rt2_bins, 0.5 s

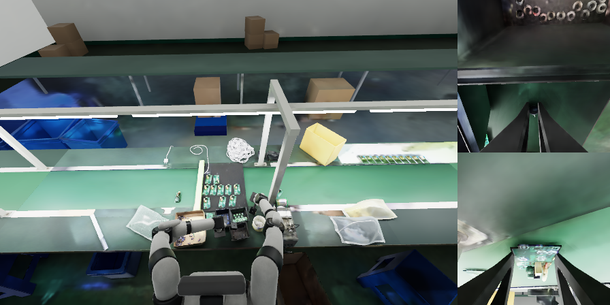R 601 -262 9, 42 -23 -88, 48 88 0, 45. L 360 18 13, 0 -1 -100, -99 -13 1, 9. Camera -87 -50 1213, 70 0 -71, -1 -100 -1

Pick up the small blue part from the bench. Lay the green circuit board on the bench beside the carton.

0 108 151 182 130 129 121 144 143 150 180 129 127 128 248
